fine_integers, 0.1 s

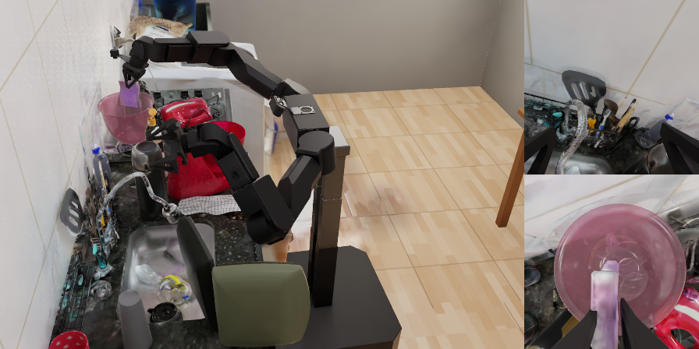R 727 -283 415, 40 -8 -91, -38 -92 -9, 19. L 633 342 490, 97 -10 -23, -1 -93 36, 99. Base. Camera 547 1698 1317, -14 -81 -56, -99 16 0
72672,-28332,41523,-30056,6313,-6508,1859,63333,34207,48994,22394,3095,17333,9923,0,0,0

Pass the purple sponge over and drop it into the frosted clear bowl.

73114,-29175,38837,-30642,7611,-6207,0,64716,36575,48242,22355,4652,16743,9955,0,0,6
